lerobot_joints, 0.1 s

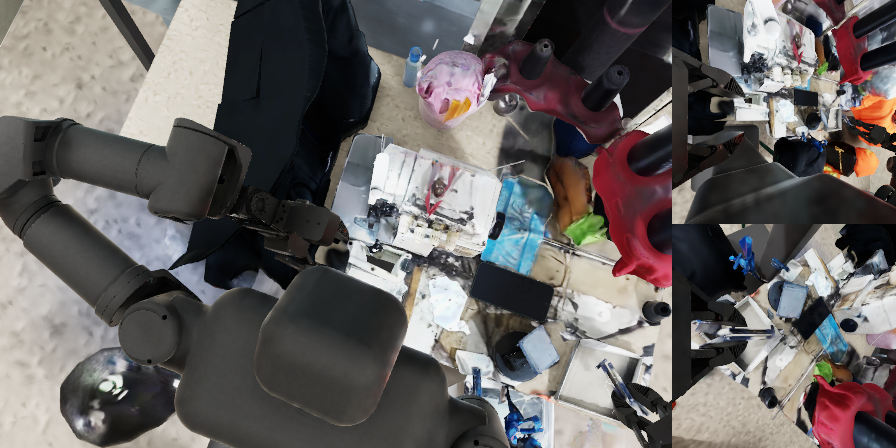R joints 67 -33 -74 -120 -18 15 84, 159 -523 101, 37 42 -83, 75 -67 0, 22. L joints 72 110 102 -154 109 59 -6, 203 46 207, 1 -62 -78, -100 -1 0, 55. Camera 57 -9 1228, 19 7 -98, 35 -94 0
{"right_j1.pos": 67.3, "right_j2.pos": -33.2, "right_j3.pos": -74.2, "right_j4.pos": -120.3, "right_j5.pos": -18.0, "right_j6.pos": 15.4, "right_j7.pos": 84.4, "right_grip.pos": 24, "left_j1.pos": 72.4, "left_j2.pos": 110.4, "left_j3.pos": 102.1, "left_j4.pos": -154.1, "left_j5.pos": 108.6, "left_j6.pos": 58.8, "left_j7.pos": -6.1, "left_grip.pos": 58}

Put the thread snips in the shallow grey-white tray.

{"right_j1.pos": 66.7, "right_j2.pos": -32.3, "right_j3.pos": -71.8, "right_j4.pos": -121.4, "right_j5.pos": -17.3, "right_j6.pos": 16.3, "right_j7.pos": 81.6, "right_grip.pos": 8, "left_j1.pos": 72.4, "left_j2.pos": 110.4, "left_j3.pos": 102.1, "left_j4.pos": -154.1, "left_j5.pos": 108.6, "left_j6.pos": 58.8, "left_j7.pos": -6.1, "left_grip.pos": 58}
